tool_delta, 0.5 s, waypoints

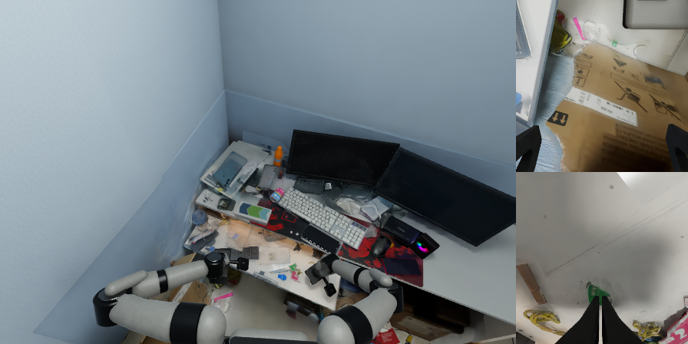R 302 1238 418, -7 99 15, -85 2 -53, 2. L -114 1058 371, -1 100 1, -4 1 -100, 89. Camera 1259, 2 76 65, 100 -3 0

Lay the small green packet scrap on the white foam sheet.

R490503502497519494515 L498498499500500500501
